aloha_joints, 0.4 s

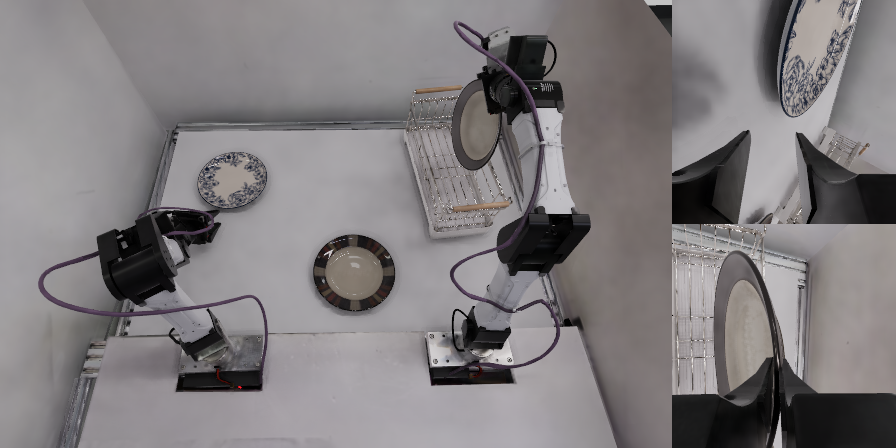R joints -3 107 123 -50 8 -21, 500 -362 369, 80 -18 -57, 6 -93 37, 6. L joints 27 100 29 33 30 -69, 369 370 58, 82 -14 -55, 54 -7 84, 36. Camera -164 30 976, 48 -1 -87, -2 -100 0
[0.470, 1.744, 0.504, 0.584, 0.532, -1.199, 0.42, -0.051, 1.862, 2.140, -0.877, 0.138, -0.370, 0.07]

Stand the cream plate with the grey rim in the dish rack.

[0.470, 1.744, 0.504, 0.581, 0.532, -1.199, 0.42, -0.062, 1.922, 2.005, -0.637, 0.162, -0.386, 0.00]
